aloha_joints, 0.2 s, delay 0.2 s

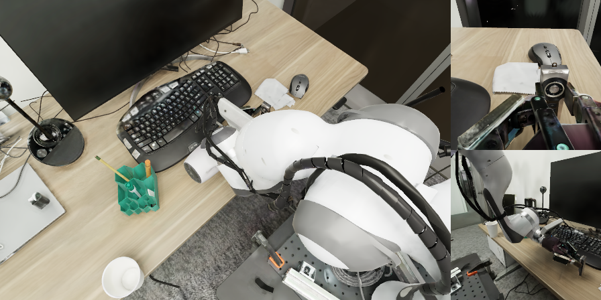R joints 22 54 -14 -100 -75 112 -31, 632 -134 72, 17 -95 -26, -98 -18 0, 28. Camera 309 311 857, 34 -30 -89, -64 -77 1
[0.381, 0.939, -0.251, -1.739, -1.304, 1.951, -0.538, 0.32]

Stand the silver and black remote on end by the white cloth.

[0.385, 0.967, -0.251, -1.717, -1.305, 1.933, -0.531, 0.00]
